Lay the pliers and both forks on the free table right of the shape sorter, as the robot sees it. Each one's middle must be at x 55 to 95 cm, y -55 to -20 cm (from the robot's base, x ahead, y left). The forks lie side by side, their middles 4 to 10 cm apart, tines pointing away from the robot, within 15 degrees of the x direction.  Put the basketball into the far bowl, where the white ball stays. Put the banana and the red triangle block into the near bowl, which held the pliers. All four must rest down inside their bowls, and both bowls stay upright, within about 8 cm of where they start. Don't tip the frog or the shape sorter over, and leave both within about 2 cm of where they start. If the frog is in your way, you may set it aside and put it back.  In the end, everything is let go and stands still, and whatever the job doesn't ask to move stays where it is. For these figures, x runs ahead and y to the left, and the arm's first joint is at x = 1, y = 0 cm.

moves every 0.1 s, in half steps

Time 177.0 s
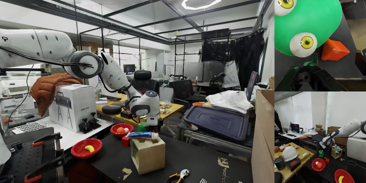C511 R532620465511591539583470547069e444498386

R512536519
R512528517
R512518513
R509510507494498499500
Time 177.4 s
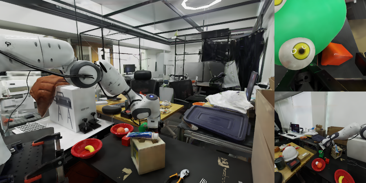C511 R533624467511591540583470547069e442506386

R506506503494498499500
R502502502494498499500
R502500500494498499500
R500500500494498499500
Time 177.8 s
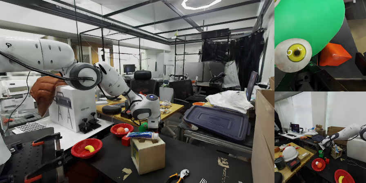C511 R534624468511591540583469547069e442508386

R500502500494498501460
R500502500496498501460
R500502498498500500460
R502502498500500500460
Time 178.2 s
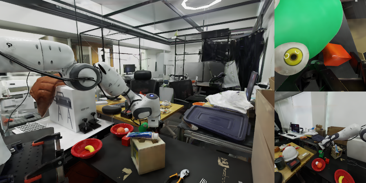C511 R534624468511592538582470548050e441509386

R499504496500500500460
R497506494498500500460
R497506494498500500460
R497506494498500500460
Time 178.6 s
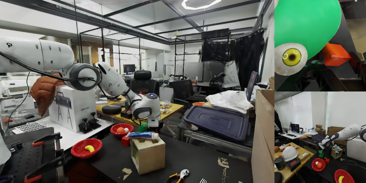C511 R534624468511592538582470548049e442508386

R497506494
R497506494
R497506494
R497506494
R499492490
R498478486
R499452478
R498428472
R498404468500500500460
R494384467502498500460
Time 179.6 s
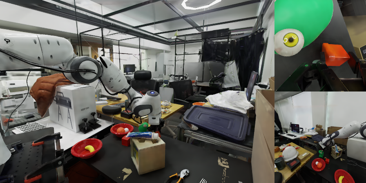C511 R536620465512592536583470548045e443502386

R487402477502498502460
R480426486504498503460
R473452495504496503490
R474470499504496501490
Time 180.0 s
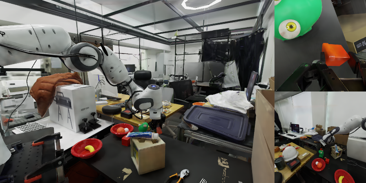C511 R537611462512593535583471548045e445490386

R476476505506496501490
R481474508506498501490
R483476508506498501490
R486484500
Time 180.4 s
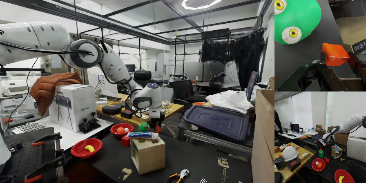C511 R536607464512592538582470548045e444487386

R487498492
R491508489
R495512491
R499510496
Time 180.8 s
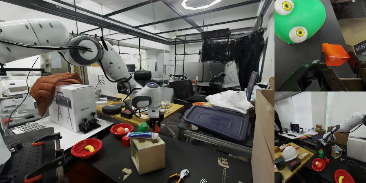C511 R534607462511592538583470548045e445484386

R502506502
R505502505
R505500505
R507500505
R507500505
R507500505
R504502503
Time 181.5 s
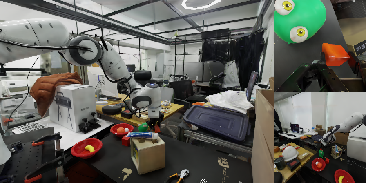C511 R534607462511592538583470548045e445484386

R504504503
R502506502
R502506502
R500506500
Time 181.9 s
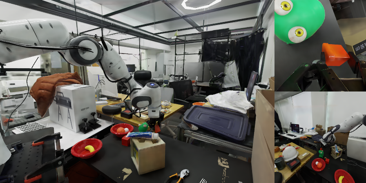C511 R534607463511592538582470548045e445484386

R500506500
hold
hold
hold
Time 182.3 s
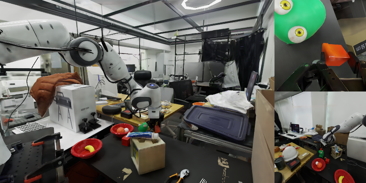C511 R534608463511592538582470548045e445485386

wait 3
R499472496
R501442492
R498400484494490499490
R495366474488478498490
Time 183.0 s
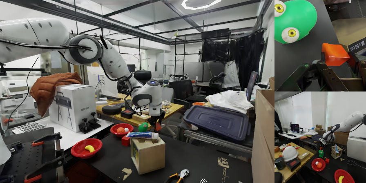C511 R537602464513591539581468549045e444481386

R458360457480466499490
R422366441476456499490
R391410433474456499490
R372450428474458501490
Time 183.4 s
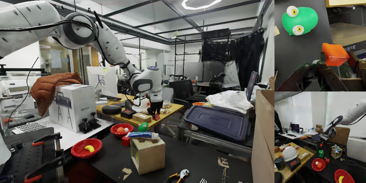C511 R532584462508594534570470564045e441465385

R370480426476460501490
R372494426476460501490
R378494427478460499490
R389490433479462497490
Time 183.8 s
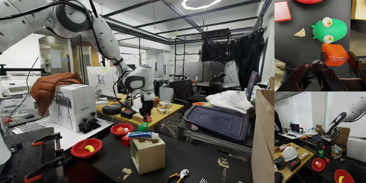C511 R517585457502596527559477577045e437455385

R391486437481462496490
R391486437483460496490
R400484440486462498490
R400486440486462498490
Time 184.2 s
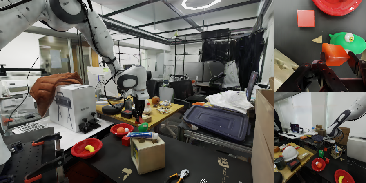C511 R502586451497598520544484589045e432448384

R398486442486460498490
R404486446486462498490
R401488448488460500490
R396490447488458500490
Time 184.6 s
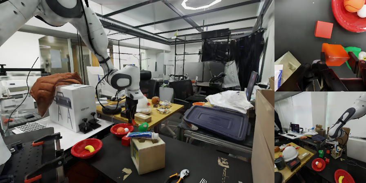C511 R490587446493599513528490595045e428443384

R405490450490462499490
R401494450490460501490
R399494452490458501490
R406494455492460501490
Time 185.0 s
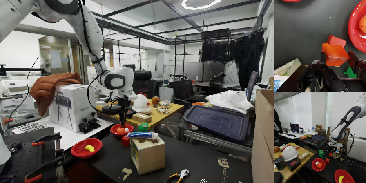C511 R477589442489599506511495599045e425439384

R403496454492460503490
R401496452493458505490
R407494453493460505490
R405494454493460505490
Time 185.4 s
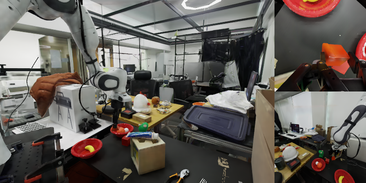C511 R466591439486599501496499600045e423437384

R401494452493458505490
R403494454493460507490
R401494452493460507490
R399494452495460509490
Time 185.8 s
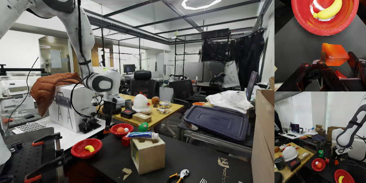C511 R452594435482598494477502597045e420436384

R401494452495460509490
R401494450495460509490
R399494448495460509490
R399494448495460511490
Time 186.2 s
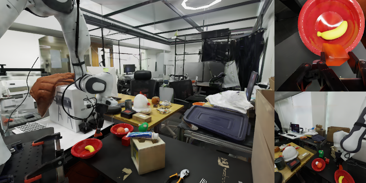C511 R439596431478597488461502592045e418435385

R403506450495460511490
R407518451495460511490
R413526453495462511490
R433550462497466510490
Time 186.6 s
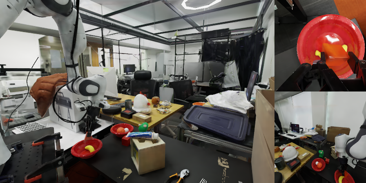C511 R426599426474595482446502584045e417436387

R454570470499472508490
R473576477501478506490
R486576484501484504490
R493566493502488502490
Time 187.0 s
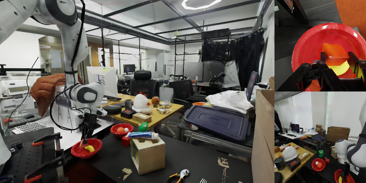C511 R421608423473594479441501580045e419442391

R498554496502490500490
R500538498502490500490
R501530496502490500490
R501524496502492498490
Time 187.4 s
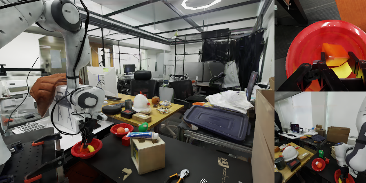C511 R421615423472594479440500580045e421448394

R501522494502492498490
R501520492502492498490
R501520492502492498490
R501522492502492498490
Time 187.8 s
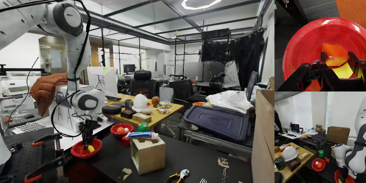C511 R420618424472594479440500580045e422451395

R503518492502492498490
R503514492502492498490
R503508492502492498490
R503504490502492498517
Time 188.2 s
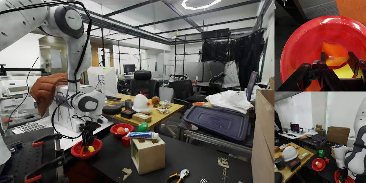C511 R420620424472594479440500580045e423452396

R503500490502492498517
R503500490502492498517
R501500490502492498511
R499498490
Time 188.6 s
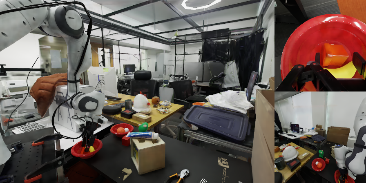C511 R421621424473594479438500578062e423453396

R497498490
R497496494
R499496496
R500496500
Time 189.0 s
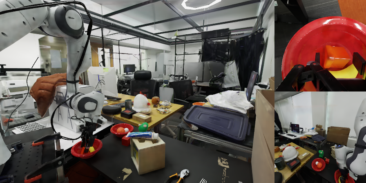C511 R421621423474594479437500577061e423452396

R502494500
R500494500
R500494500
R500494500
R500494500
R500496500
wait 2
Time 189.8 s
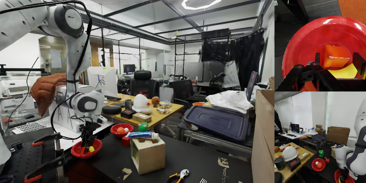C511 R421620423474594479437500577061e422451395

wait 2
R502478502
R507454505
R513418510
R516388512
R520368514498502502526
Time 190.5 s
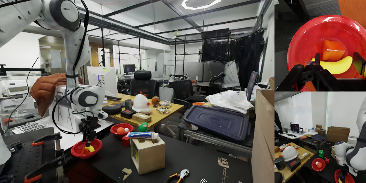C511 R423611425475595479436500577063e420444392

R522358515498502502526
R522364513496504502523
R522374511497504504514
R512414502497504504505
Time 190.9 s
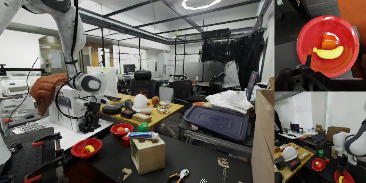C511 R428592429476595479435500576087e415432384

R504452498499506504500
R495484493499506504500
R491500493497504504500
R491504495497504504500
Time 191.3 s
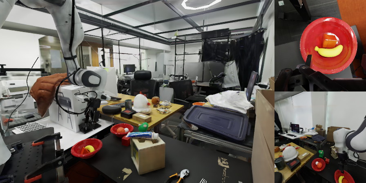C511 R428587428476595479435501576087e413429381

R496502501499504504500
R496502502499504504500
R497502504
R497502506
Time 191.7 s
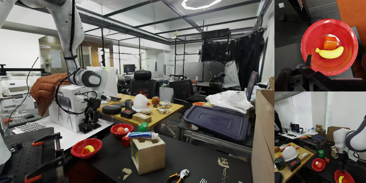C511 R428587427474594478436501577087e414429381

R497502508
R499502508
R499504508
R501504504
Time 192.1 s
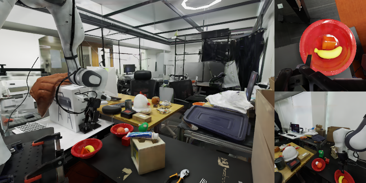C511 R428587428474594479437500577087e414429381

R500506502
R502504500
hold
hold
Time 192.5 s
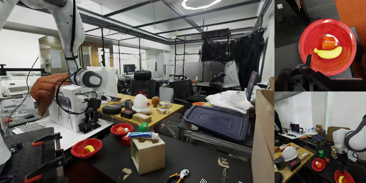C511 R428588428473594478437500578087e414429381

hold
hold
hold
hold
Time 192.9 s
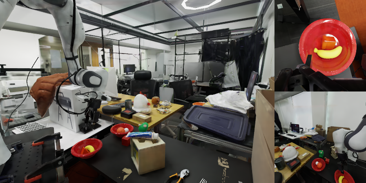C511 R428588428473594478437500578087e414429381

hold
hold
hold
hold
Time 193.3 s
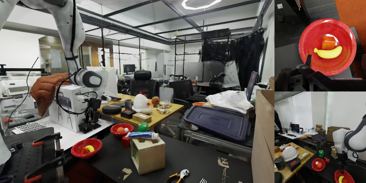C511 R428588428473594478437500578087e414429381

hold
hold
hold
hold
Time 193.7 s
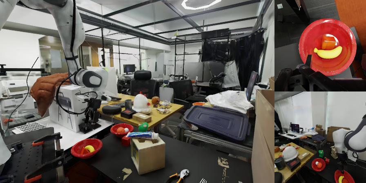C511 R428588428473594478437500578087e414429381

done
